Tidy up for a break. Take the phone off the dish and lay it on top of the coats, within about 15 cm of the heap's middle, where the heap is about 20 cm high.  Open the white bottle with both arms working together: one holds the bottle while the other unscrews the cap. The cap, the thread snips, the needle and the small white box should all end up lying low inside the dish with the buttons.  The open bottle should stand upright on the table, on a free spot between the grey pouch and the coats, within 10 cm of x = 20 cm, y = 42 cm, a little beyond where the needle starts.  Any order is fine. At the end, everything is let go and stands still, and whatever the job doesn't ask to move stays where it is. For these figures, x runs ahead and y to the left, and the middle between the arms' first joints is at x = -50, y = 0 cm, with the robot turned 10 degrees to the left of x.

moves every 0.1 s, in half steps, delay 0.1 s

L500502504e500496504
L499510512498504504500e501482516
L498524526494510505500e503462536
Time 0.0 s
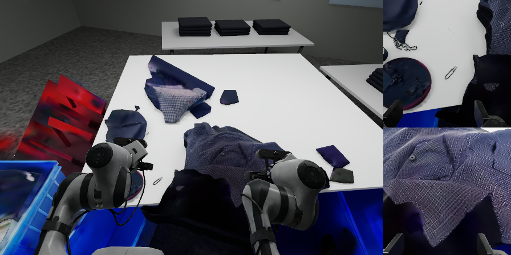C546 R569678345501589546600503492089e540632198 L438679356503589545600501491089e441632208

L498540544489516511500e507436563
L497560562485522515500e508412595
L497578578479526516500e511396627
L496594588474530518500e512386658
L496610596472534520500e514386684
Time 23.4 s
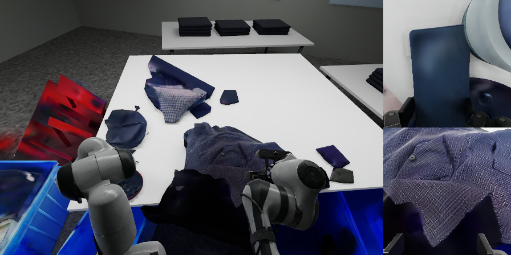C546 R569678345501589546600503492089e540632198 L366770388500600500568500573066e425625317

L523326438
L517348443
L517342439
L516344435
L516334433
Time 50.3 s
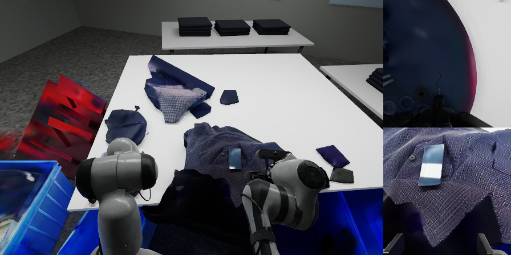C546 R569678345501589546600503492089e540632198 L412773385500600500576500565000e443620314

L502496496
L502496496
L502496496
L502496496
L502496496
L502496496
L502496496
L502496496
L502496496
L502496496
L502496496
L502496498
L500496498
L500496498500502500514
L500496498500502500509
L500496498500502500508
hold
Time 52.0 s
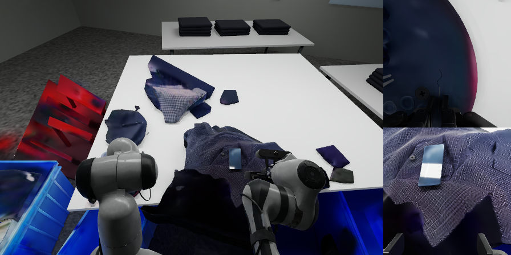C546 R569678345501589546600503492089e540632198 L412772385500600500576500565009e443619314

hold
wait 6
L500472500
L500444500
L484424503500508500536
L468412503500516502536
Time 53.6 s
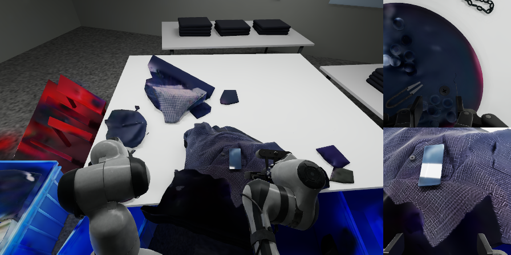C546 R569678345501589546600503492089e540632198 L400757384502600501591497542046e438614304

L395510529497552506500
L397518533495552506500
L397522535495554506500
L394526537495554506500
L394526537495554506500
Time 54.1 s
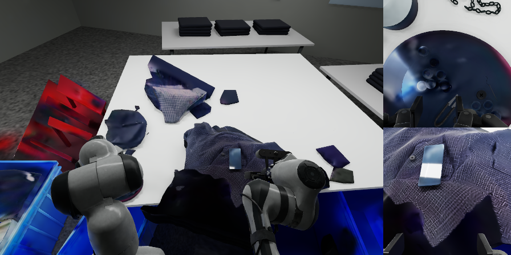C546 R569678345501589546600503492089e540632198 L382755386502600502600498509046e433616306

L394528537496552504500
L394528537496552504500
L394528537496552504500
L394528537496554504500
L401528535496550502500
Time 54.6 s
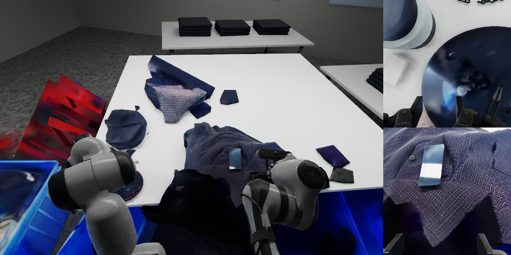C546 R569678345501589546600503492089e540632198 L365754388501600502597499474046e426620311

L411530534494544501500
L423530531494536501500
L447532530496526504500
L456532526496522504500
L460532523496520502500
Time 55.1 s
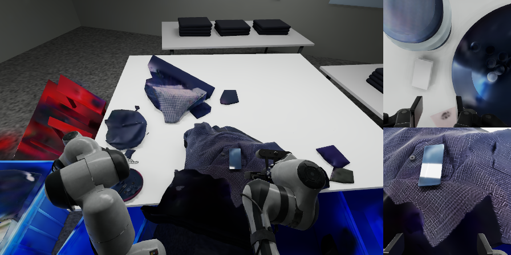C546 R569678345501589546600503492089e540632198 L353754390501600502589500454046e421624314

L460530523496518502500
L458530520494516501500
L460530519494514501500
L464530519494512501500
L464532519496512502500
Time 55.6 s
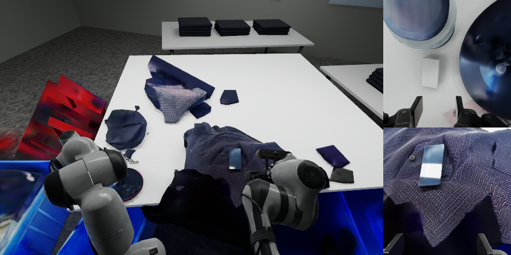C546 R569678345501589546600503492089e540632198 L349754391501600502584500446046e418626315

L466532519496512502500
L472532518496510502500
L479532516496506502500
L482532517496504502500
L485532515
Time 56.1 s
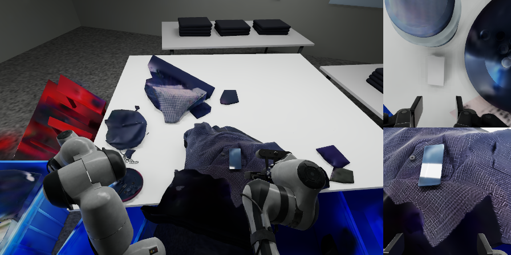C546 R569678345501589546600503492089e540632198 L346754391501600502581500442046e417627316

L485532515
L485532515
L485528513
L487522511
L491512507
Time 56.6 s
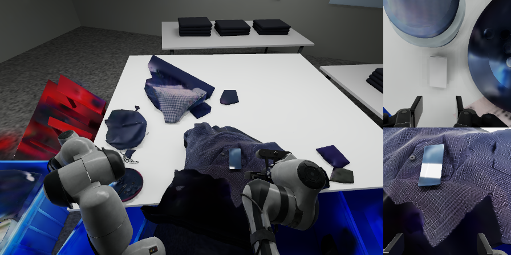C546 R569678345501589546600503492089e540632198 L345758393501600501580500440046e415629318

L498504504
L502496500
L504492498
L504492496
L504494496
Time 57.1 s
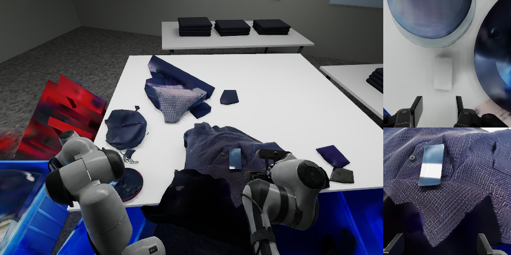C546 R569678345501589546600503492089e540632198 L344759394500600500581500441046e414631319

L506494495
L506494495
L506494495
L506494495
L506494495
L505496494
L505498494
L505500494
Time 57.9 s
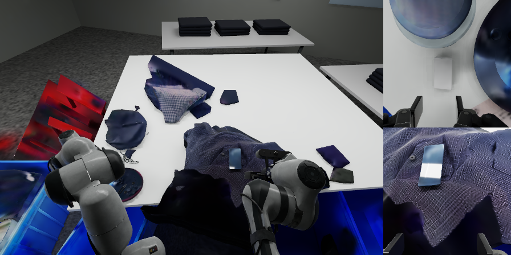C546 R569678345501589546600503492089e540632198 L344758394501600500581500441046e415630319

L504500496
hold
hold
hold
hold
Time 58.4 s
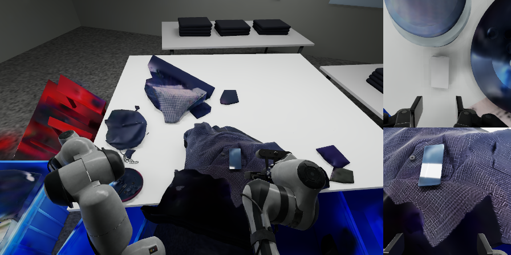C546 R569678345501589546600503492089e540632198 L345758393501600500581499441046e415630319

hold
L503524512
L508542519500502502500
L510556523
L502554522
L494556520
L488554517
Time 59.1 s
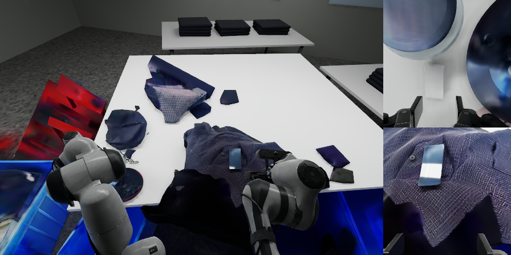C546 R569678345501589546600503492089e540632198 L348763394501600499580499440046e415631320

L485550515
L485546515
L484544517
L486542519
L486540519
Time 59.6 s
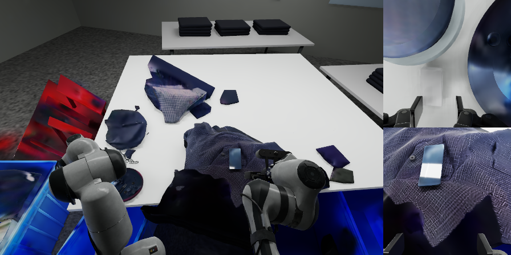C546 R569678345501589546600503492089e540632198 L348768394501600499580499440046e414634322

L486540519
L484536519
L484530519
L482526519
L484524519
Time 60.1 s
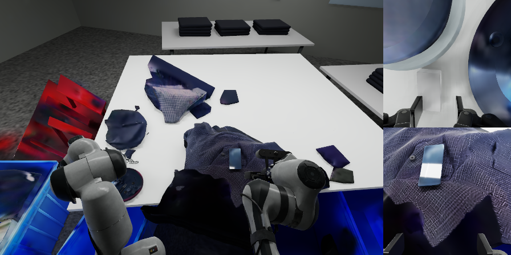C546 R569678345501589546600503492089e540632198 L348770394500600499580499440046e414635323

L484524519
L484524517502498498460
L489522515502498498460
L493520509502500498460
L506524499500500496473
L509524493498500496484e495510506
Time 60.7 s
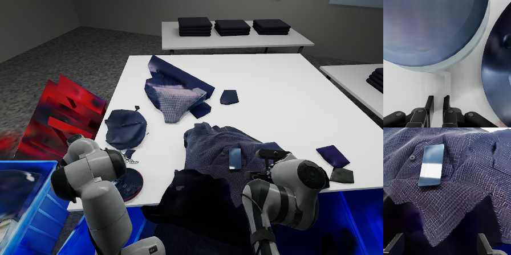C546 R569678345501589546600503492089e540632198 L345768397499600501580502440007e413636324

L509530491498500496493
L509532491498500496494
L509532491498500496494
L509532491
L509532491
L509532491
L509532491
L509532491
L509532491
L509532491
L509532491
L509532491
L509532491
L509532491
L509532491
L507516493498500496540
L503498494498500496540
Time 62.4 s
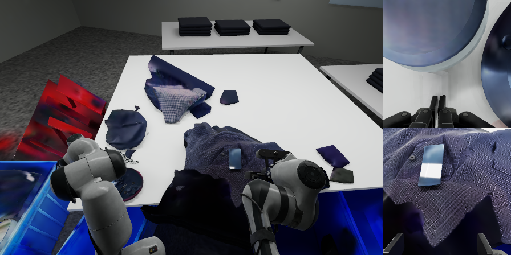C546 R569678345501589546600503492089e540632198 L346768397499600501580501440006e413636324

L501496494498500496540
L498490496498500496538
L497450484498500496525
L496414472498500496512
L499416470
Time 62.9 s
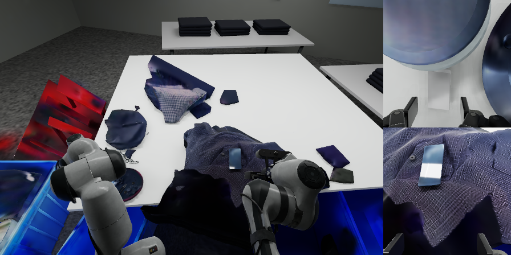C546 R569678345501589546600503492089e540632198 L345767397499600500580501440057e413635323

L505428470
L510452473
L512472473
L512482473
L510482475
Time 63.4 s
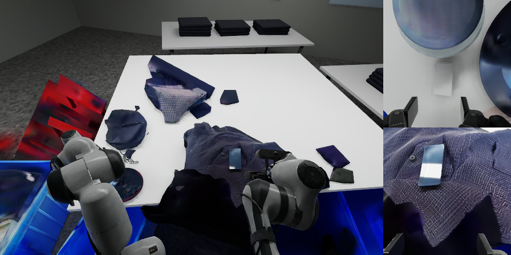C546 R569678345501589546600503492089e540632198 L344760396500600500581500441057e414632320

L508484481
L505486486
L503492494
hold
hold
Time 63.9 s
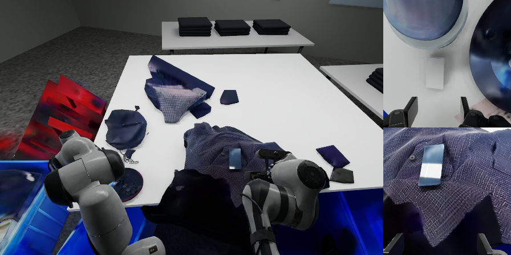C546 R569678345501589546600503492089e540632198 L345757393501600500580499440057e415630318

L498504504
L498504504
L498504504
L498504504
L498504504
L498504504
L498504504
L498504504
L498504504
L496504504
L496504504
L496504504
L496504504
L496502504
L495500506
L495500506
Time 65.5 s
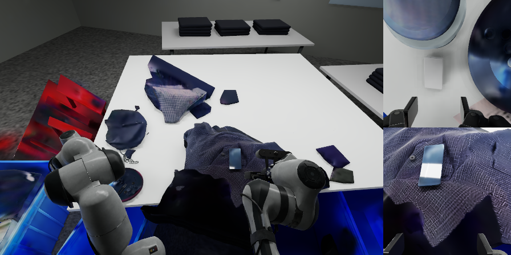C546 R569678345501589546600503492089e540632198 L345758393501600499580499440057e415630319

L497500506
hold
hold
hold
hold
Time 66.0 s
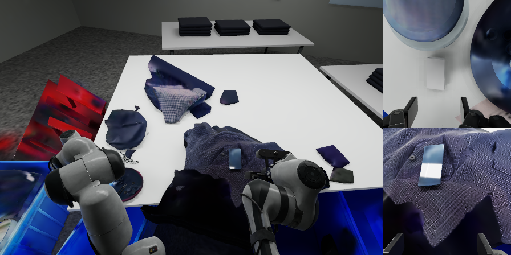C546 R569678345501589546600503492089e540632198 L345758394501600499580499439057e415631320

hold
L501518514
L502538526502502502500
L502538526
L501546530
L502544528502502500500
L502536526
L502534522
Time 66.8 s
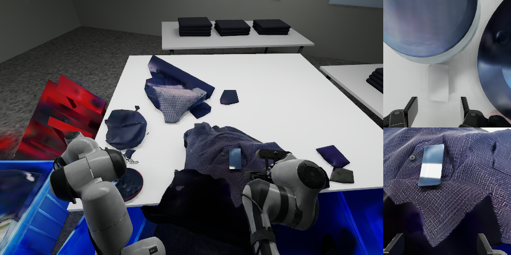C546 R569678345501589546600503492089e540632198 L345766397499600498578500438057e414635323

L504530518
L505526514
L507518513506498497500
L507516513506498497500
L507516511506498497500
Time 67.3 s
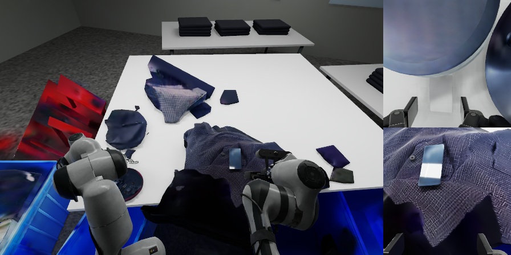C546 R569678345501589546600503492089e540632198 L345770398498600498578500437057e413638326

L507518511506496497500
L507520511506496497500
L507516511505496494500
L509510511505496494500
L509506513506496495500
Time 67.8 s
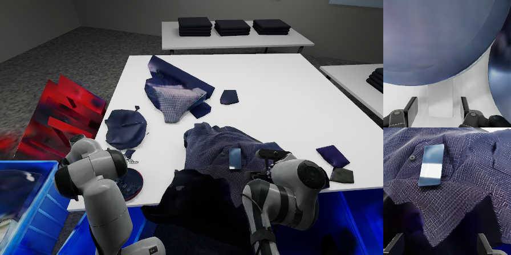C546 R569678345501589546600503492089e540632198 L344773398497600498577501437057e413640327

L509502511506496495500
L509502511506496495500
L509502509506496495500
L507500509506496495500
L503500506504496496500
hold
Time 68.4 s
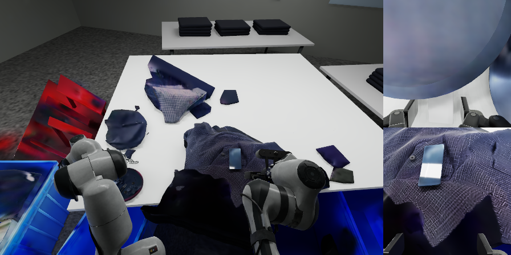C546 R569678345501589546600503492089e540632198 L345774399499600500578500438057e412640327

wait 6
L504498496
L506498495
L506498495
L506498495
L507498493500502500460
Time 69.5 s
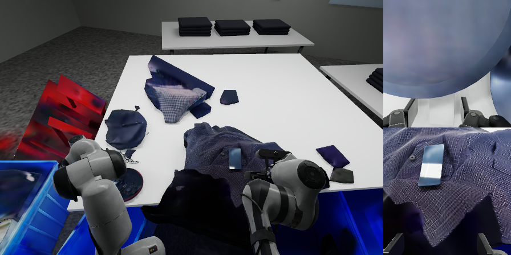C546 R569678345501589546600503492089e540632198 L346773400500600500579500439057e412640326

L507498493500502500460
L507498493500502500460
L507498493500502500461
L505498492500502500471
L505498492500500500471
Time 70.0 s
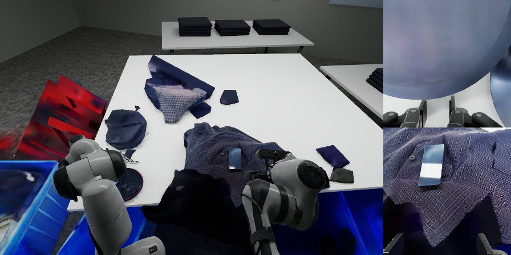C546 R569678345501589546600503492089e540632198 L346774400499600501579501438029e412640326

L505498492500500500471
L505498492
L505498494
L504498498
hold
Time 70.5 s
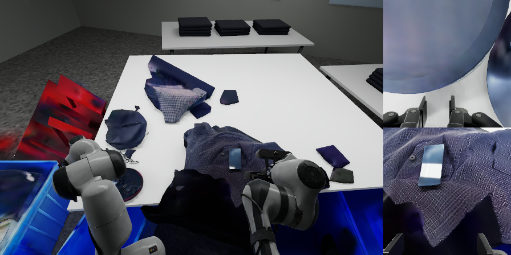C546 R569678345501589546600503492089e540632198 L346774399499600501579501438029e412639326

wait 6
L496498500
L496498500
L496498500
L496498500
hold
hold
hold
hold
hold
L511462493
L521424484
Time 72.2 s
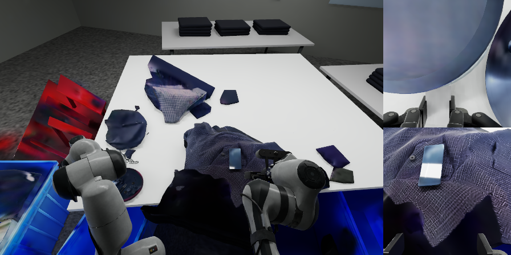C546 R569678345501589546600503492089e540632198 L346773399499600501579501438029e413637325

L543422462
L566432439
L572456430
L579478421
L577492420
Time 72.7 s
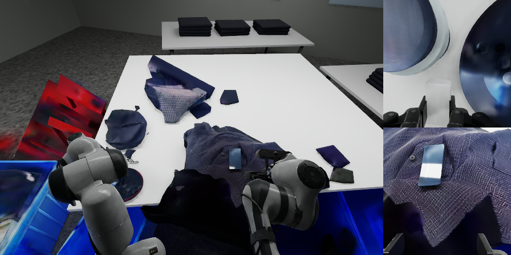C546 R569678345501589546600503492089e540632198 L355761393502600501578500438029e418628318

L571500426
L571502426
L571500428497500506490
L564496431497502506490
L553508442499502508490
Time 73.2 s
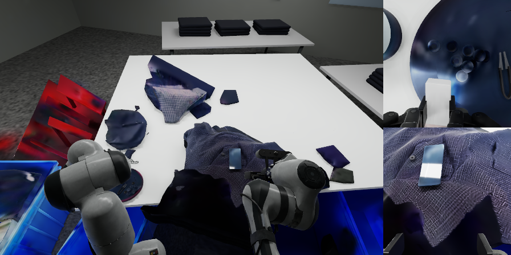C546 R569678345501589546600503492089e540632198 L369763381503600500579498439029e423621311

L540518453499502508490
L527526462499502508490
L521526472499502508490
L516522481499502508490
L513518487501502506490
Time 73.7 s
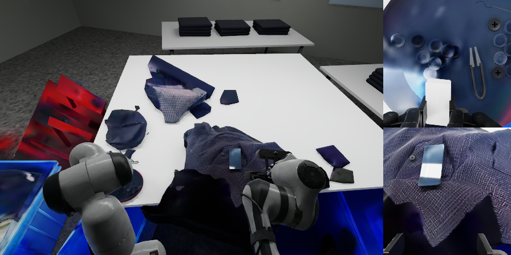C546 R569678345501589546600503492089e540632198 L375768374502600500579498439029e426618309

L508510495501502506490
L504512500501502506490
L502514504
L501518506
L501522506
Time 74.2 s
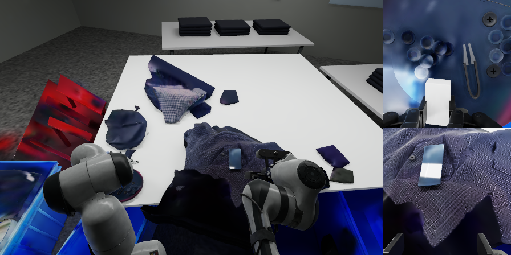C546 R569678345501589546600503492089e540632198 L376769372501600500579499439029e426619309

L501524508
L499522508
L499520510
L497518510
L497516510
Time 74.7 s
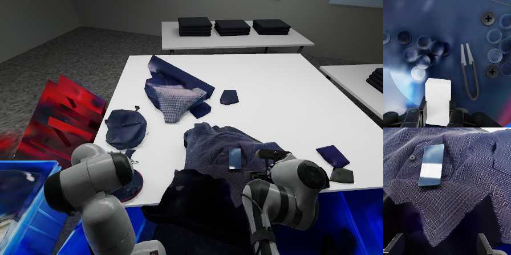C546 R569678345501589546600503492089e540632198 L377770372501600500579499439029e426619309

L497516510
L497516510
L497514508
L496510504
L494506501
L492500501
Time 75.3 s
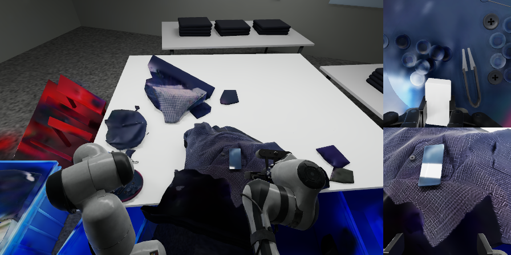C546 R569678345501589546600503492089e540632198 L378773373500600501579501438029e426620311

L492496501
L494496501
L496496504
L500498504
L502498502
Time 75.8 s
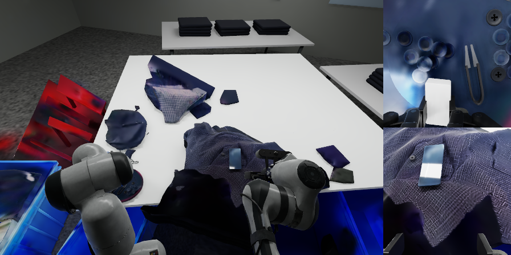C546 R569678345501589546600503492089e540632198 L376772373499600501579501438029e425620311

hold
hold
hold
L502500498498500498518
L502500498498500498518
